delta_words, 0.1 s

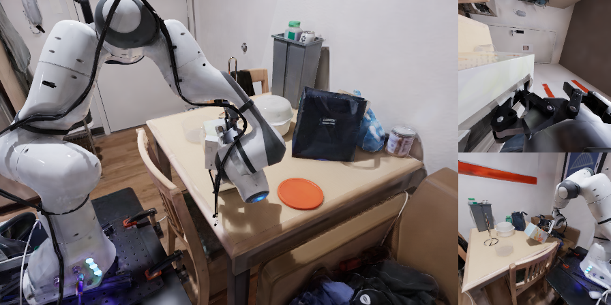R -18 441 867, -28 -25 93, 8 -97 -24, 88. Camera 698, 0 57 82, 100 0 0

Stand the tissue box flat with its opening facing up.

R left 20 down 18 away 56 tipnear 11 ccw 1 tipright 4
